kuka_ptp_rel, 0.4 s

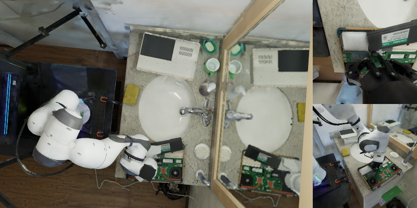R joints -34 13 8 -136 -5 149 64, 458 -226 47, 0 0 -100, 100 3 0, 36. Camera 475 24 1512, 0 5 -100, 100 8 0

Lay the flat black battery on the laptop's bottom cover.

PTP_REL {A1 -0.13, A2 -0.81, A3 1.99, A4 1.06, A5 -0.42, A6 -1.82, A7 -12.54}
GRIP(87.2)
